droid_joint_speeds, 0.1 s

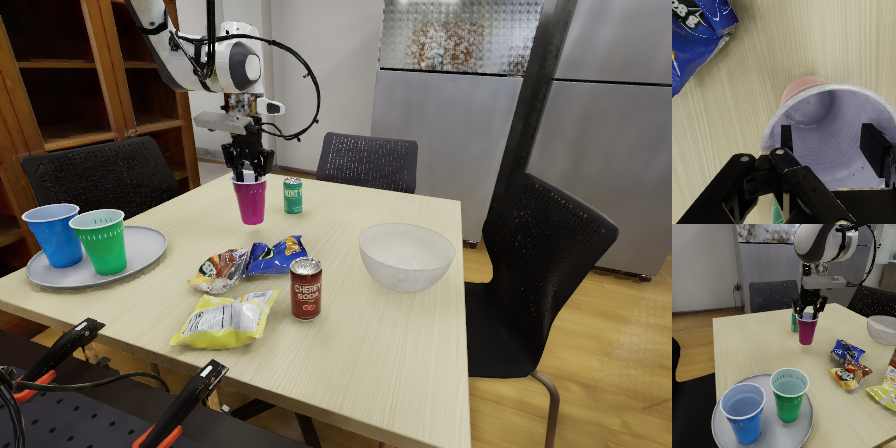R joints 7 42 2 -92 -2 134 16, 684 116 140, -1 0 -100, 12 99 0, 53. Camera -8 -325 420, 86 26 -43, 31 -95 4

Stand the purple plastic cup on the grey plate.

[0.00, 0.00, 0.00, -0.01, 0.00, 0.01, 0.00, 0.38]
